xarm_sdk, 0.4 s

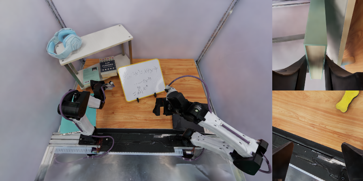R 156 -129 176, 49 41 -77, 24 -91 -33, 90. L 402 369 115, 90 39 -21, -21 -6 -98, 24. Camera -113 11 861, 51 2 -86, 2 -100 -1
right.set_servo_cartesian([156.3, -129.5, 176.0, -156.4, -33.1, 1.3])
right.set_gripper_position(850)
left.set_servo_cartesian([402.2, 368.7, 115.4, -102.3, 1.4, -67.1])
left.set_gripper_position(227)

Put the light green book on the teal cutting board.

right.set_servo_cartesian([156.4, -129.4, 176.2, -156.4, -33.2, 1.3])
left.set_servo_cartesian([403.6, 368.5, 119.3, -101.3, 0.5, -67.0])
left.set_gripper_position(0)
